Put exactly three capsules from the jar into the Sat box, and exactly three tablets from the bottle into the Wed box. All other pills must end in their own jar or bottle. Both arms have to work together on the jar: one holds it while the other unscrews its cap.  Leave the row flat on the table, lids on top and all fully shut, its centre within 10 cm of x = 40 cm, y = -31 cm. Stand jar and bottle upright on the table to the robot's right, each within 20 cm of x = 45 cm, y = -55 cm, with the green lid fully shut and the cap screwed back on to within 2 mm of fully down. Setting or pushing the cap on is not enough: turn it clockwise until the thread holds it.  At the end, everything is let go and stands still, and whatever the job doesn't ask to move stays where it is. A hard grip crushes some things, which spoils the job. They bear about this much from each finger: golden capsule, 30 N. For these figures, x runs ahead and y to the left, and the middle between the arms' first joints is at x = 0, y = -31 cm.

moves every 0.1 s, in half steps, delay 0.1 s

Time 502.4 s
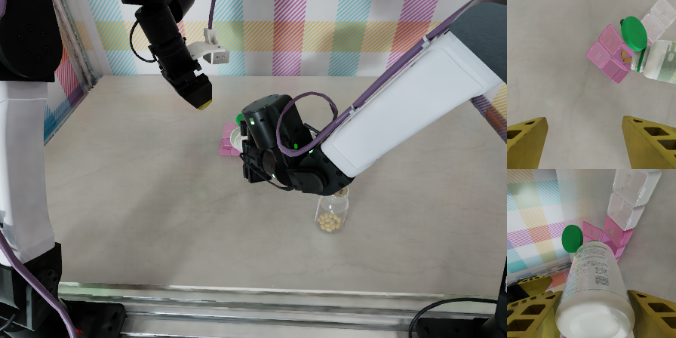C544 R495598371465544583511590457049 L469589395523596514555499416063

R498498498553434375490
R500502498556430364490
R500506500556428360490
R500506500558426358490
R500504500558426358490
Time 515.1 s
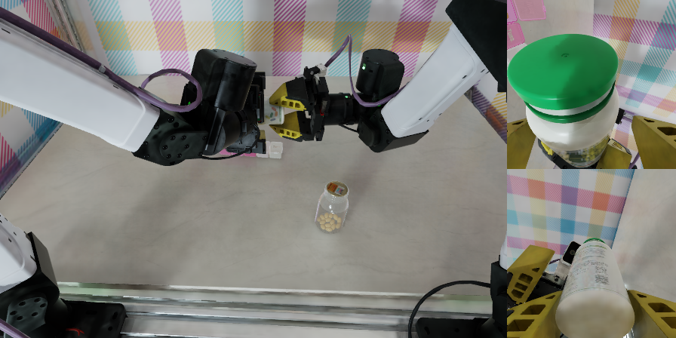C544 R506580369400500496499598519049 L503579372535537586499408540079

L475506512498488506500
L477506511498488504500
L479508509498490504500
L482508507498492504500
L488506505498494504500
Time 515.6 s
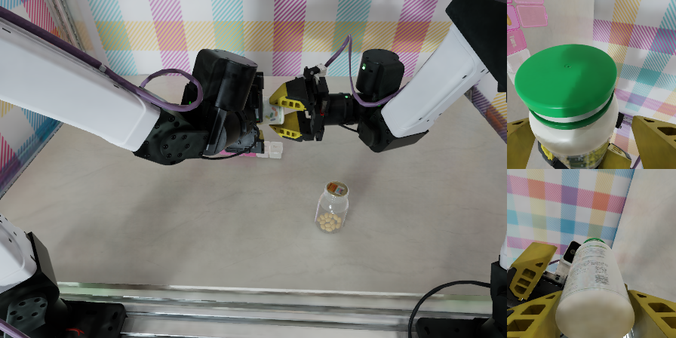C544 R506580369400500496499598519049 L502579373533538587499408540079

L492504504
L494502502
L496500502
hold
hold
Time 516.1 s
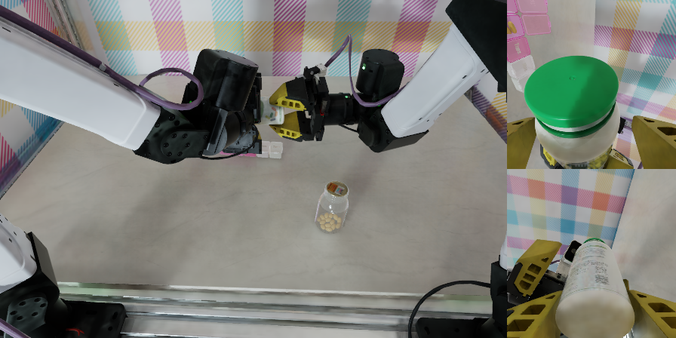C544 R506580369400500496499598519049 L500580373530539587500409541079

hold
hold
L500500500500502498464
L502500500500502498464
L502500500500502498482
L502496500502500498495
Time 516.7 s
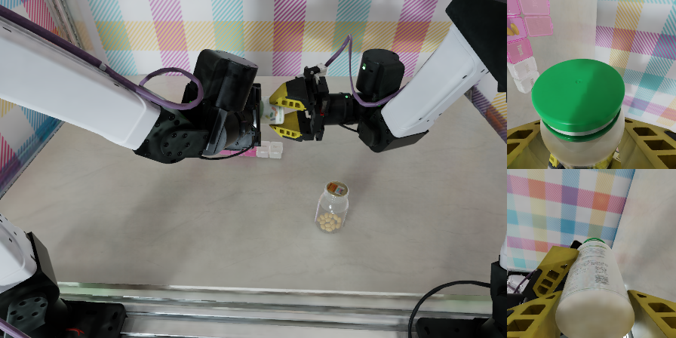C544 R506579370400500496499598519049 L500581374529540587500409541049

L502496500502500498495
L502496500502500498495
L502496500502500498505
L502496500
L502496500
L502496500
R500500500500500500529 L502496500
R500500500500500500529 L502496500
R500500500500500500519
hold
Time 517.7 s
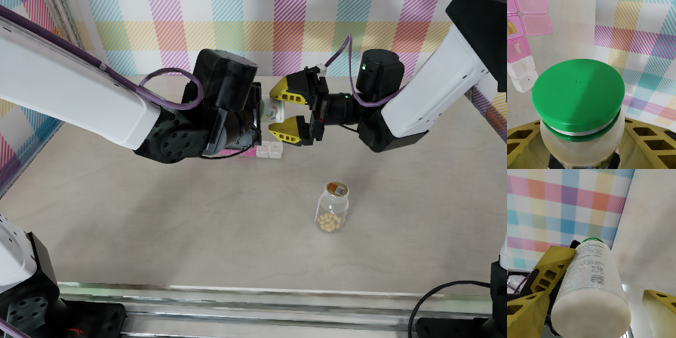C544 R506580370400500496499598519077 L500580374530539587499409541049

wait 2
R510500499
R520500501
R542500503504502500500
R562496506506502500500
R585492513520508499500 L508502508503506510500
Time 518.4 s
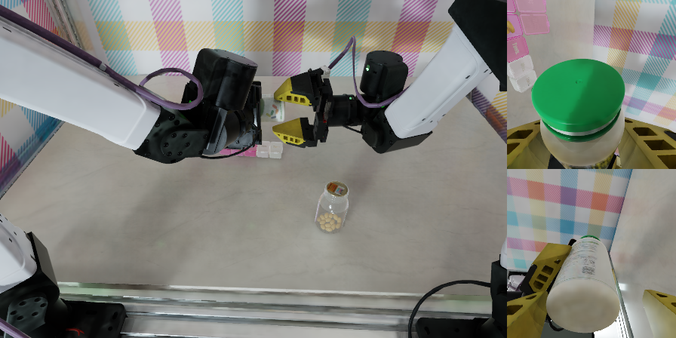C544 R509581370400501497500599517077 L500580374530538587499409541049

R599486516536510500500 L517502517505512518500
R608478524560516496500 L542502536512524535500
R612468529578520493500 L565494554519536547500
R614466531595524486500 L591488573530552562500
R614470531605528480500 L603486582537562574500
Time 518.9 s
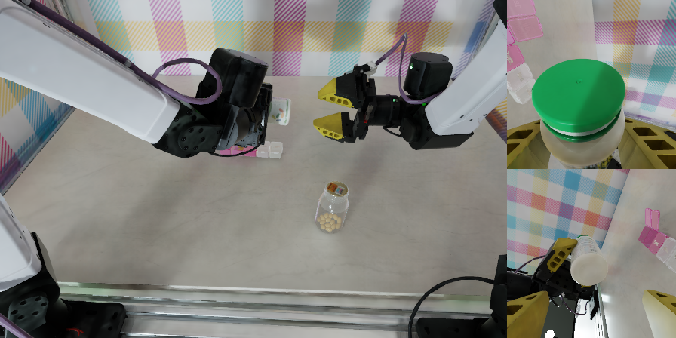C544 R530582377401503511507593536077 L505582379530540587518409536049

R616478525608528471500 L607494586541568584500
R617482521610530467500 L607500586545572587500
R619484515610530459500 L601508582549574587500
R619484513607530453500 L595516580551576589500
R607482508597528452500 L589526579555576589500
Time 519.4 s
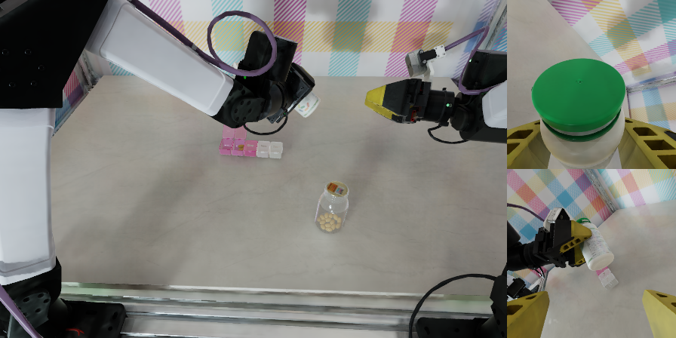C544 R555581383407506535532555577077 L522585397541539583567426502049

R592482504589526453500 L585528579559576587500
R566484500570518462500 L576536572561572580500
R548486499554514469500 L570540564559568577500
R526480500539508478500 L559544549552560565500
R514478501527504484500 L550542539547554553500
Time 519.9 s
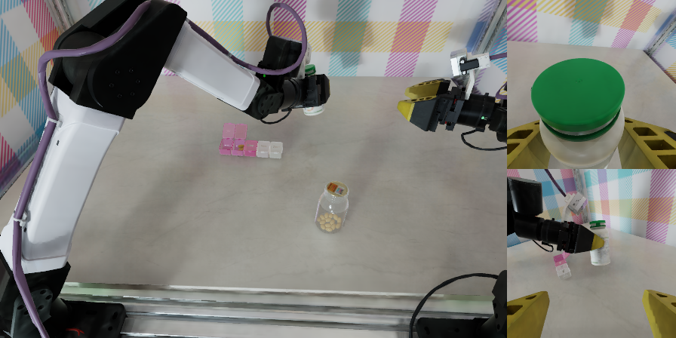C544 R571582384414507551551514585077 L534594414552537577585472456049

R508474502521502487500 L540540524534542536500
R506474502517502489500 L531540516526534525500
R506474502513502491500 L527530508519524511500
R506472504514504493500 L522520507514518503500
R506476504510502495500 L520504505512514497500
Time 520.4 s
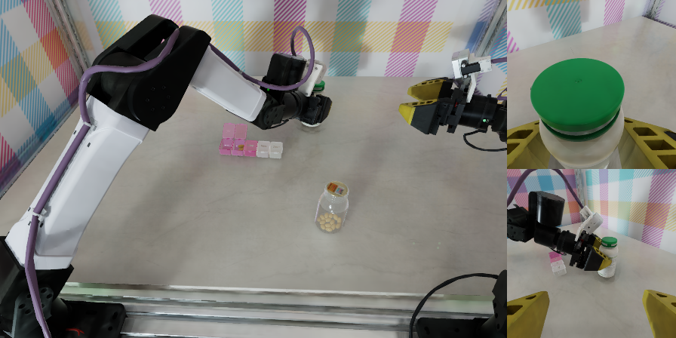C544 R572582383415508551552505585077 L537605418556539573579498439049

R506484504508502498500 L520496505510512495500
R504492504 L518494505508512496500
R502494504 L518496505506510496500
R500494504 L516494503506510496500
R500496502 L516494503506510496500
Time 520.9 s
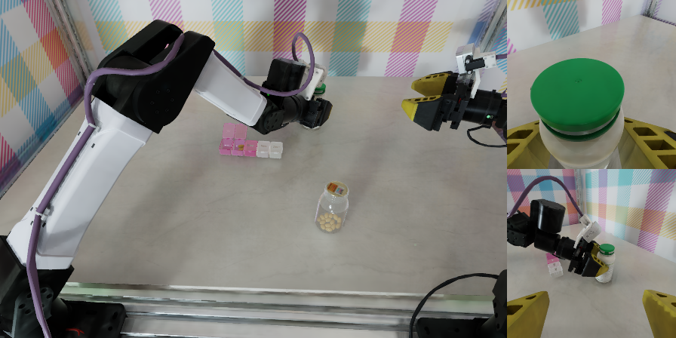C544 R572580383415507552553501585077 L538607418557538573579500438049

L516494503506510496500
L516494503504510496500
L512496503504508498500
L508494502504506498500
L504496502
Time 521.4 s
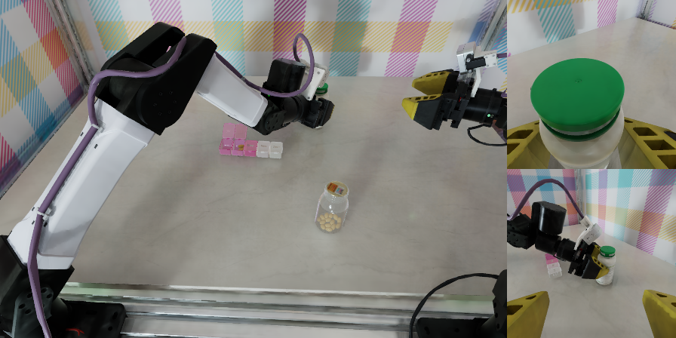C544 R573579384415507553553500585077 L539606418560536571577500436049

hold
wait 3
L498502500
L498506500
L498506500
L498506500
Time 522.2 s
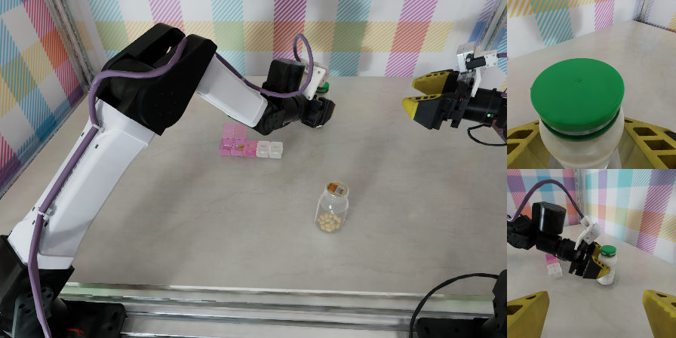C544 R573579384415507553553501585077 L540606419562534571575500434049

L498506500498500500531
L498502500498500500531
L498504500498500500518
hold
hold
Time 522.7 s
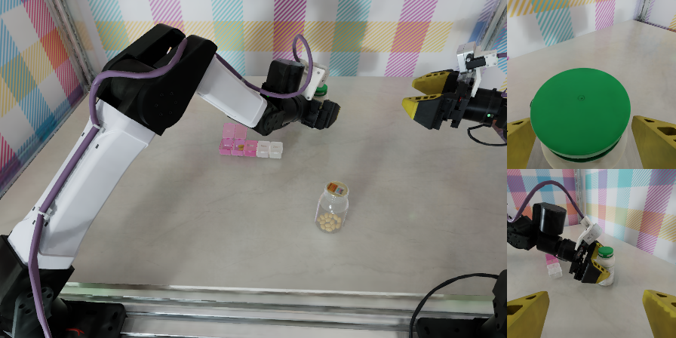C544 R573579384415507553553501585077 L540606419561534571576500435079

L502504498
L500502498
L500500498
L496494494
L491488489
L483476477
L472464468
L467436452498500502500
L469394448502500498500
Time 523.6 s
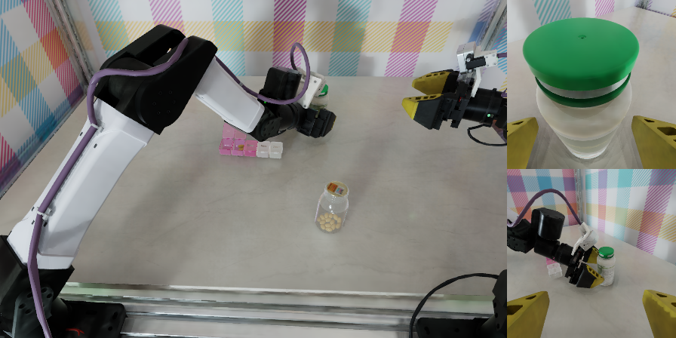C544 R573579384415507553553501585077 L537611416561539570575500434079

L480372435498504500496
L485380421490506505500
L497414392475510518494
L508448365460512528500
L510476341448514539495
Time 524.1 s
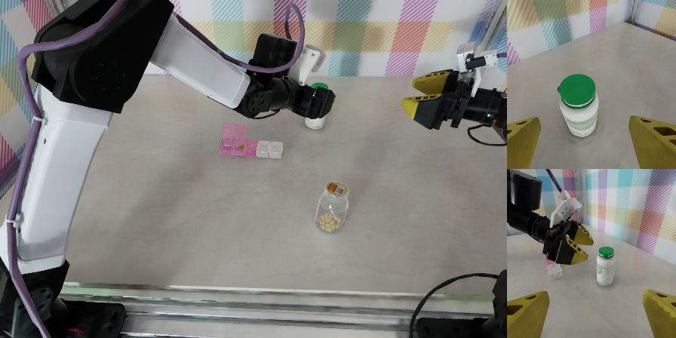C544 R573579384415507553553501585077 L533593407561539568574500433074

L504488333443514546500
L494486334443512550495
L480482335443508552500
L466486332445508557495
L451490327448506561500
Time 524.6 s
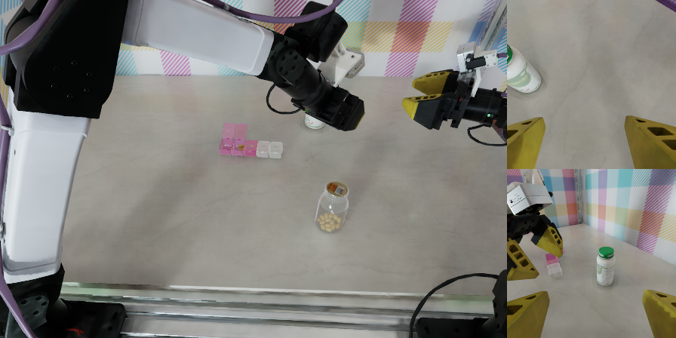C544 R573579384415507553553501585077 L542588378556571543565494425066

L438498329450506565500
L428512332450506571500
L421528351454506571500
L418546367456504573500
L413554393464502566500
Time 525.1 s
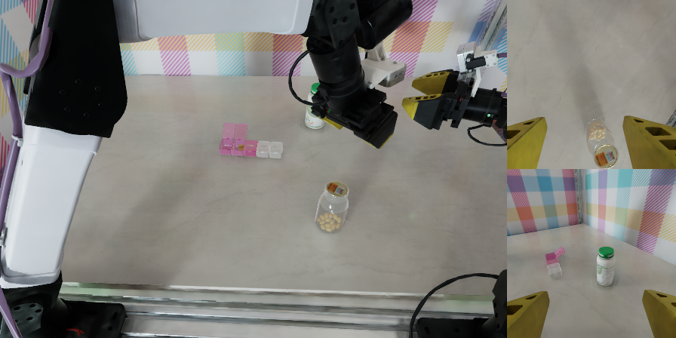C544 R573579384415507553553501585077 L543581354540589522560492421064

L419542415471500556500
L428526438481498543500
L443512457488498531500
L454506467491498525500
L456508471491498521500
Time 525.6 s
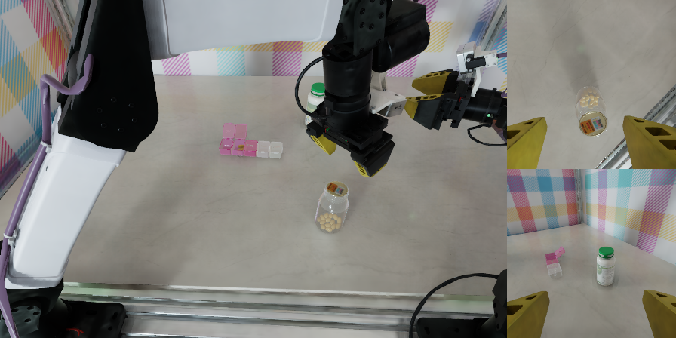C544 R573579384415507553553501585077 L537587343521597509560495420064

L460506472493500520500
L460508472493500520500
L464506476495500518500
L471504482495500514500
L477504489497500510500
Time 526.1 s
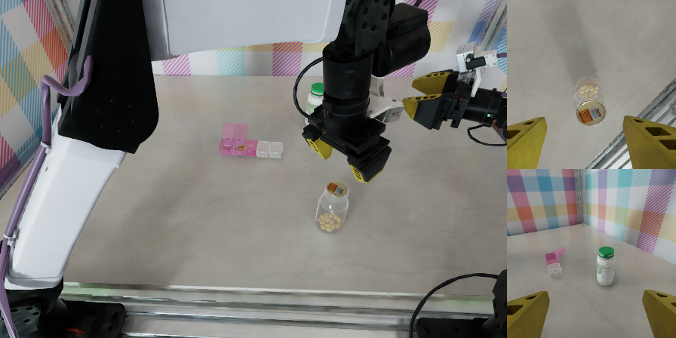C544 R573579384415507553553501585077 L535588341516599507560496420064

L484502495498498506500
L490500499
L494500500
L496500502
L496500502
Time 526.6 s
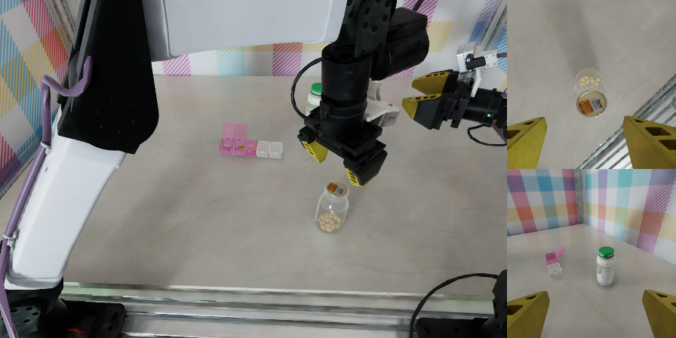C544 R573579384415507553553501585077 L533588339512599505561496421064

L496500502
hold
L500494502
L502492504
L502492504
L502492502
L502492502
L502492502
L502492502
L502492502
L502494502
L504498500500502502500
L506504500496502506500
L508518498495502512500
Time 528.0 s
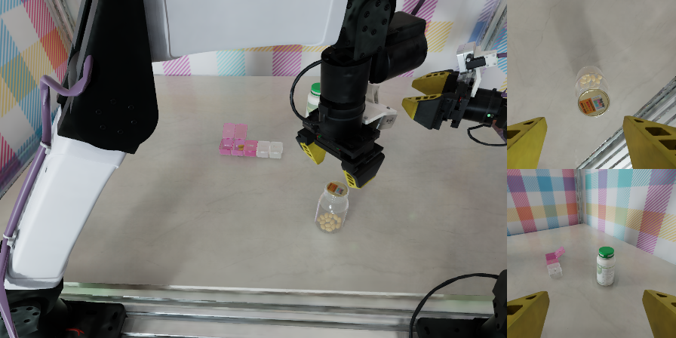C544 R573579384415507553553501585077 L532588339511599505561497421064

L510540493491504521500
L501574488488504529500
L495592482484504533500
L489580481488504527500
L493560482491504519500
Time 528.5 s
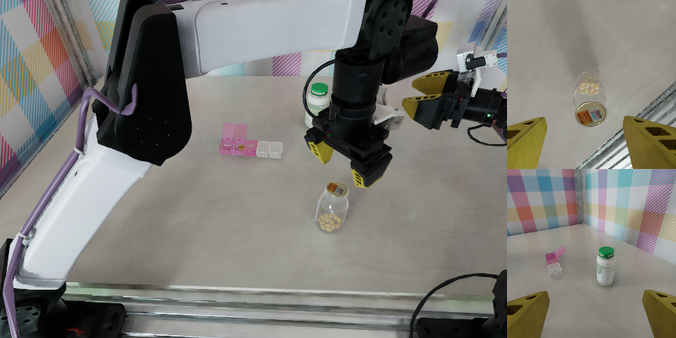C544 R573579384415507553553501585077 L535591340507600503561499421064

L493544484493504514500
L493542484493504514500
L493542486493504512500
L493540486493504512500
L493542486493504512500
L493542486493504512500
L493540486493504512500
L493532488495502510500
L494516492496502506500
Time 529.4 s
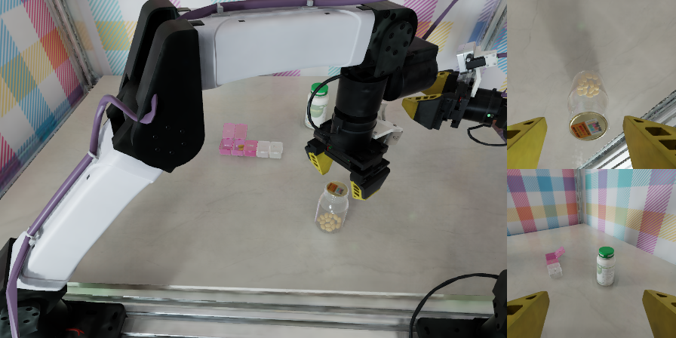C544 R573579384415507553553501585077 L535596339503600501560499420064

L496500496
L496496498
L498496498
L498496500
L500494500
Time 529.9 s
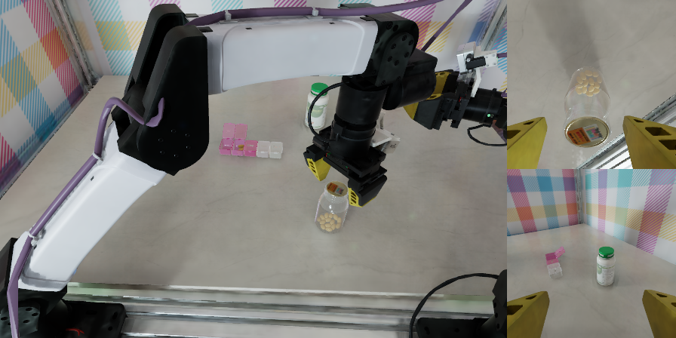C544 R573579384415507553553501585077 L534598338499600500560500420064

L502494500
L502492500
L502492502
L502492502
L502492502
L502492502
L502492502
L502494502
L502494502
L502494502
L502494502
L502494502502500498469
L502494502502500498469
L502494502502500498484
L502494502500500498495
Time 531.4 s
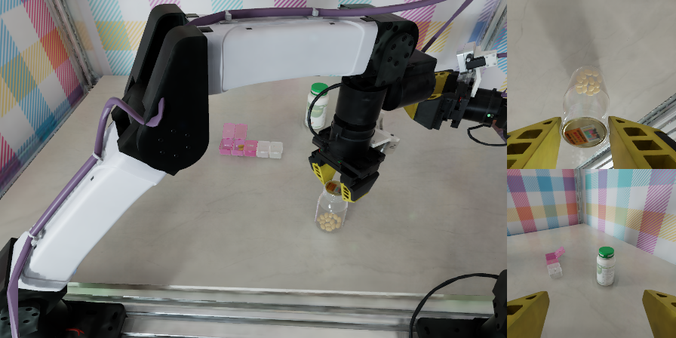C544 R573579384415507553553501585077 L534599338499600500560500420038

L502494500500500498495
L502494502500500498495
L502494502500500498505
L502494502
L502494502
hold
L496488502
L494478502
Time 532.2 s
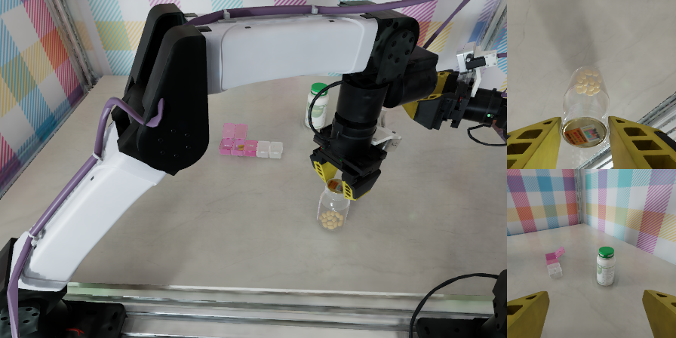C544 R573579384415507553553501585077 L534598338500600500560500420038

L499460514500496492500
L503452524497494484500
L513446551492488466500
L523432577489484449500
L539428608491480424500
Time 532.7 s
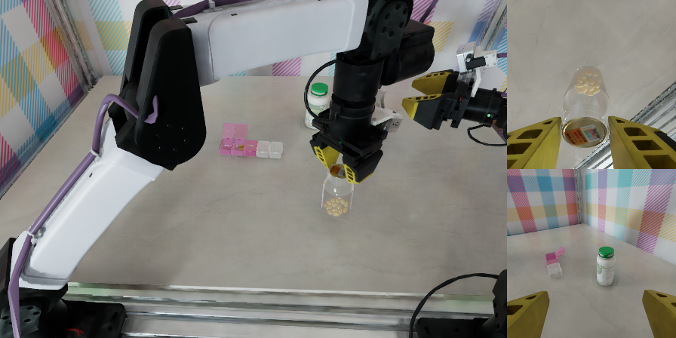C544 R573579384415507553553501585077 L535590343508600499562494422038

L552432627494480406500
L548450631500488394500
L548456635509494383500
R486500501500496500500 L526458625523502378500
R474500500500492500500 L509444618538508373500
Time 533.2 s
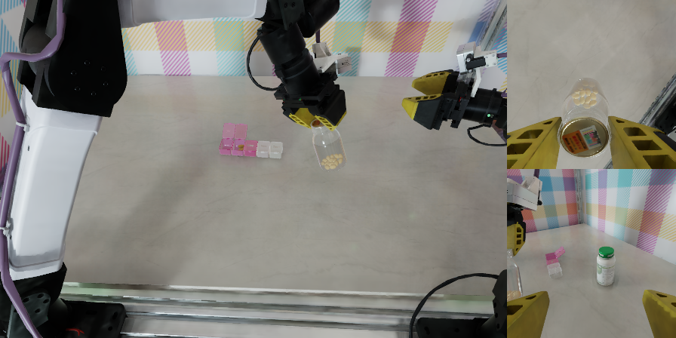C544 R573579384415507553553501585077 L530585365552586498565460436038

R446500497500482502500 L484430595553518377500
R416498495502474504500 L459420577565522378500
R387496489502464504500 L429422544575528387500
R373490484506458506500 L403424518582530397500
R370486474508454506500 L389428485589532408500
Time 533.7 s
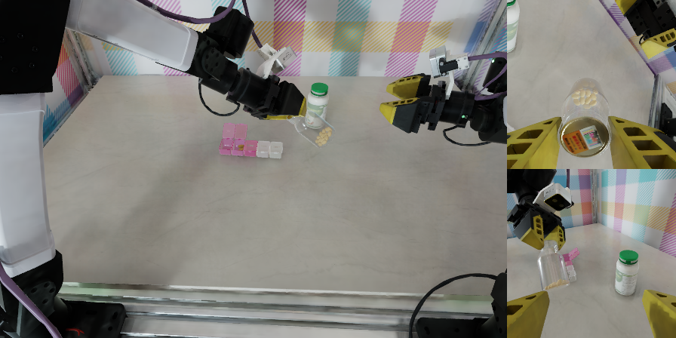C544 R559581383409507540541504591077 L520587379586550509541442430038

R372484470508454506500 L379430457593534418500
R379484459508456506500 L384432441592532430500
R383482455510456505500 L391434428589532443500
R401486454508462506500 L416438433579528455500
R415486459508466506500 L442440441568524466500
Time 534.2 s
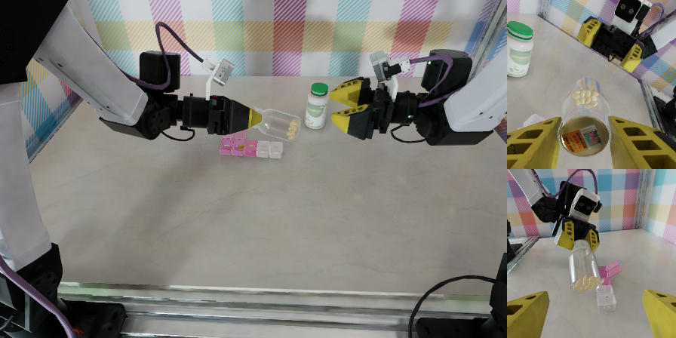C544 R533582376401503512512504599077 L500587375598516512518454413038

R440486468506476506500 L475444457553520475500
R457484477506482504500 L492460466537516484500
R477484485506490504500 L496480474521512491500
R490484493508494502500 L497494478512508495500
R494488496506496502500 L497500482506506496500
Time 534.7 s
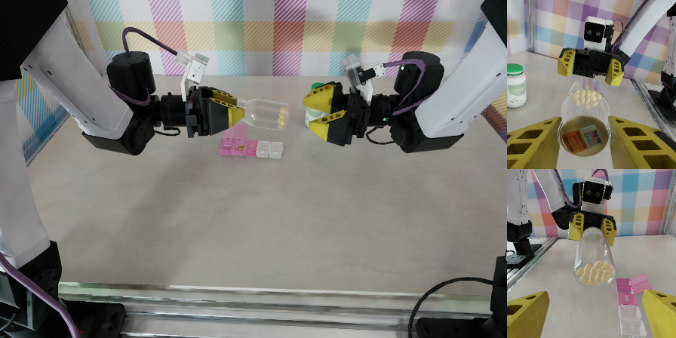C544 R523581371400501499499504600077 L495579371600502507507475403038

R496490496506496502500 L497502482506506496500
R496490496506496502500 L497502488506504496500
R496492496 L498502494506502498500
R496492496 L500504498
R496496498 L500506500
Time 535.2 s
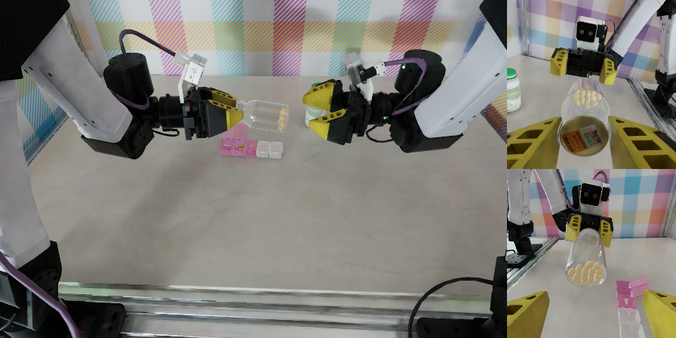C544 R522580371400500497497502600077 L495578369600500504504478403038

L500506502
L500506502
L500504502
hold
R494500500
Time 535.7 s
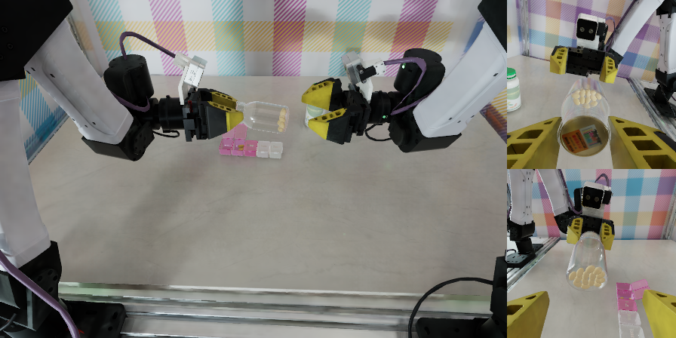C544 R522580371400500496496501600077 L495579368600500504504478402038

R488498499
R476498499
R466496500498504498500
R454496503
R448496507498508498500
R451492511502510498500
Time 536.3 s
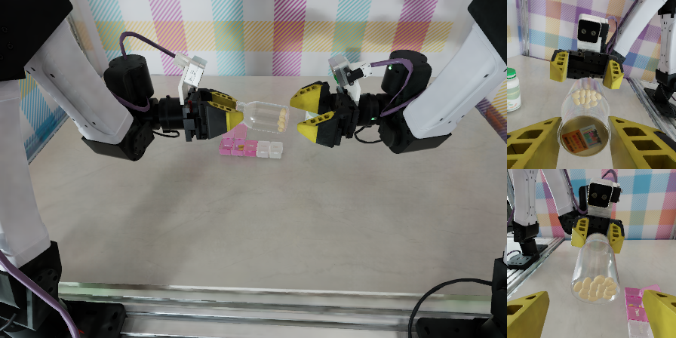C544 R515580368400500492492503600077 L495579368600500504504478402038

R455492515504510500500
R469494516502512500500
R479494517502510500500
R489498517502510498500
R495500516502510498500
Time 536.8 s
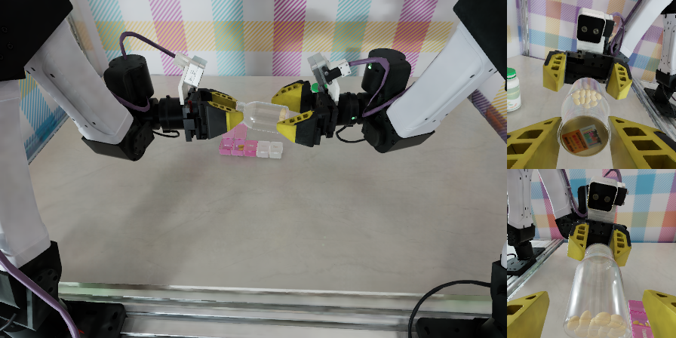C544 R508579368400500493493502600077 L495579368600500504504478402038

R499502514500508498500
R501502512500508498500
R501500510502506498500
R501500510502506500500
R500498508502506500500
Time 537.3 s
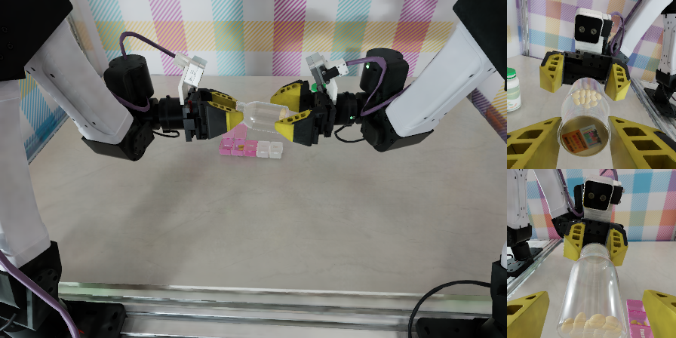C544 R507580369400501495495503600077 L495579368600500504504478402038

R500496506
R500496504
R500496500
R500496500
R500496498
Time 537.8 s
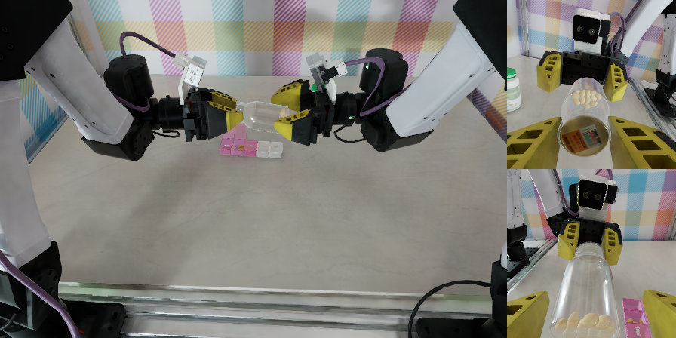C544 R507580370400501497497502600077 L495579368600500504504478402038

R500496498
R500496498
R500496498
R502496498
R500496498
R500496498
R502496498
R500496498
R500496498
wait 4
R502496498500500500463
R500498498500500500463
R500500500500500500481
R502500502500500500492 L500500496
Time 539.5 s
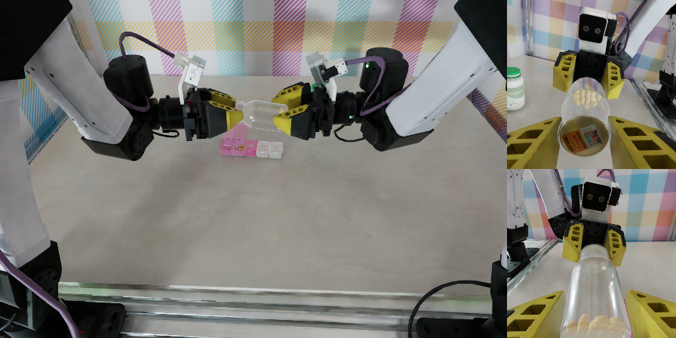C544 R507580369400501496496501600049 L495579369600500506506478403038

R502502502500500500492 L500500496
R502502502500500500492 L500500496
L500500496
L500500496
L500500494
L500500494
L500500494458504499500
L500500494416504497500
L500498494379504495500
L500498494355504493500
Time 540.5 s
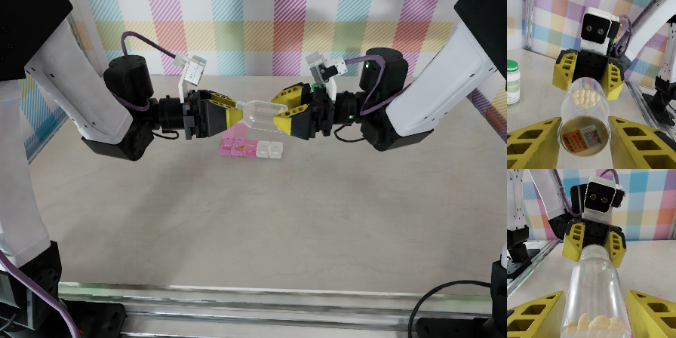C544 R507580369400501496496504600048 L494579370600501506506463407038

R500500502506500500490 L500496492343504493500
R500500500506500500490 L500494492339506492500
R500500500508500500490 L499492490339506492500
R500500500508500500490 L499490490337506490500
R502500502508500502490 L493486488381506491500
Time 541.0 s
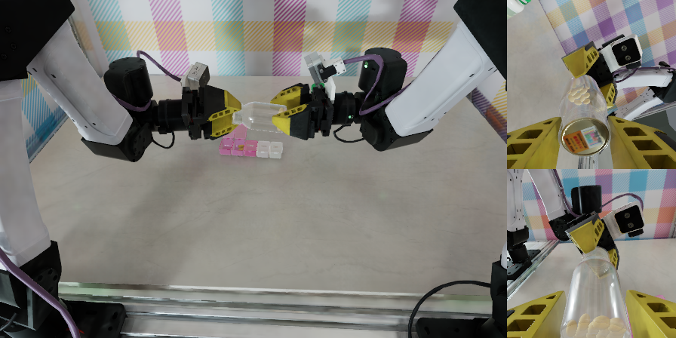C544 R507580369400501496497505600048 L494580370600501507504409460038

L489484489428506494500
L493484486466508496500
L496484492486504497500
L497484490494504496500
L497484490
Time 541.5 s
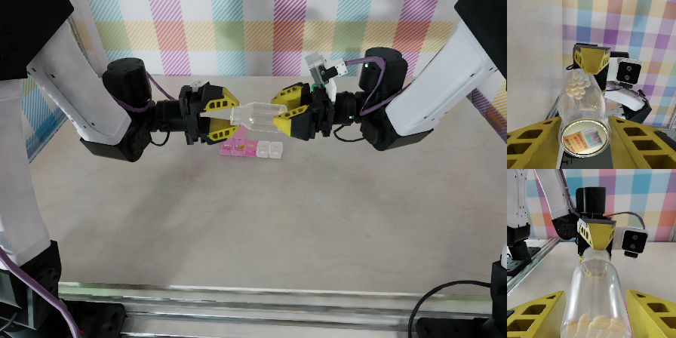C544 R507580369400501495495501600048 L493580370600502505501401511038

L498484492
L497486490
R500502504 L498488492
R500504504 L498490492
R500506504496504498490 L498492494
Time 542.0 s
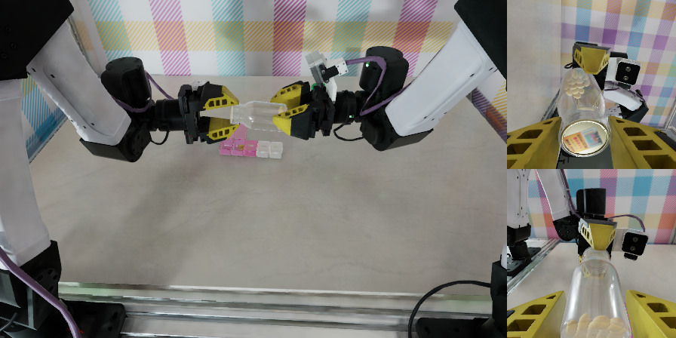C544 R507579369400501495495499600048 L493579369600501505500401512038

R500506506496504498490 L500492494
R502508506496504498490 L500492496
R502508506496504498490 L500492498
R502506506496504498490 L500494498
R502506506496504498490 L502494498
R502506506496504498490 L502494498
R502506506 L502494498
R502506506496504498490 L500494498
R502506506496504498490 L500494498
R502506506496504498490 L492494498
R502506506496504498490 L484494499
R502506506 L471496512510496503500
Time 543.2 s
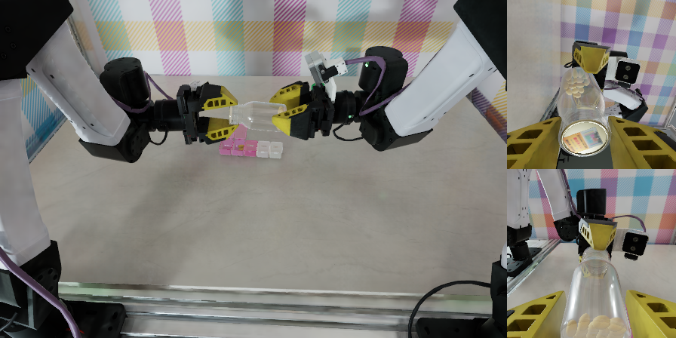C544 R506579368400501494494500600048 L492579369600501504500401512038

R502504506 L460498526518492505500
R500504506494510498490 L461508558535482516500
R491500489492506500490 L464530596544468525500
R481500481484514503490 L468548632559458545500
R475496477478522505490 L471564650572452558500
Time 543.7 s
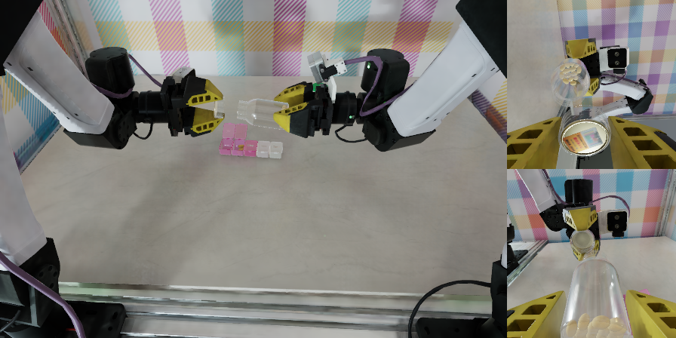C544 R508581373400503507507506600048 L485577373600504505504400491038

R465486478473534510490 L465584644577456578500
R455470481473544514490 L454602631578462593500
R453454489473550518490 L440614602573480608500
R456448499471556524490 L426620577565494620500
R458452505470558530490 L414620541556512627500
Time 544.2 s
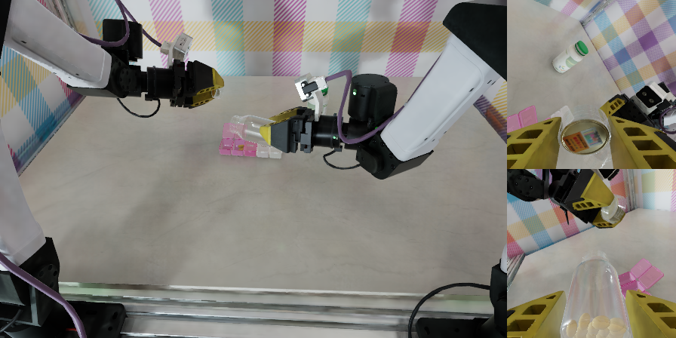C544 R504589372405510531533529590048 L483580393593525527536422448038

R460456506468560534490 L405622514546528631500
R460458508466560538490 L403616488532536624500
R463458510464558542490 L402608472521542617500
R467468510463556546490 L414598465508536598500
R465478514459554551490 L426584466501530580500
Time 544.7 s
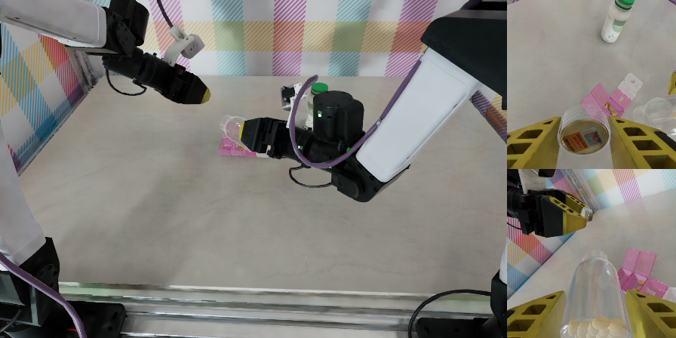C544 R496592373426517566562554556048 L472589398568565533555484418038

R463488514455550555490 L442570473494518560500
R463506512449544557490 L453558483491508545500
R470524506449534553490 L461550490490502535500
R472528500451526551490 L468544494490498529500
R472520496461514544490 L470540496487496525500
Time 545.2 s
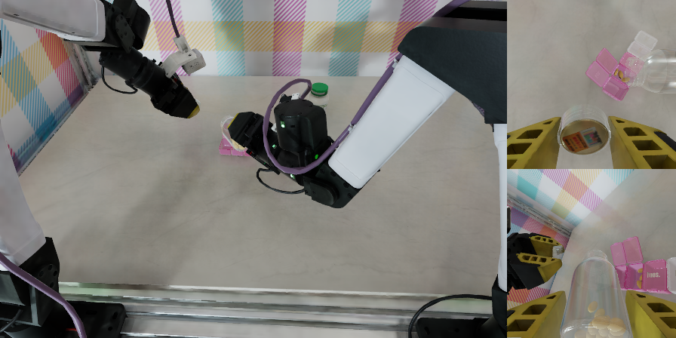C544 R493596377448524582559579515048 L467594395558576530547499412038

R467508490470506538490 L472540496487496525500
R463496488482498531490 L474538496487496521500
R461486486491492525490 L478536493489496519500
R459480484497488520490 L483526491491496513500
R457478485501488516490 L490512497496496508500
